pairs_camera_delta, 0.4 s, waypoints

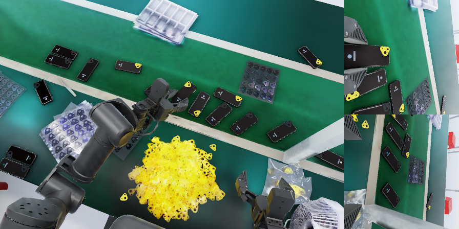R 286 187 817, 17 -51 84, 98 19 -8, 108. L 30 -67 994, 51 -29 81, 75 61 -25, 46. Camera 950, 0 -37 -93

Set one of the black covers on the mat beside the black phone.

R: position x=-12 y=+0 z=-1 rotation rx=+0.7 ry=-1.4 rz=-2.9 grip=-1 | L: position x=-19 y=+45 z=-53 rotation rx=+3.1 ry=+15.3 rz=+21.5 grip=-45
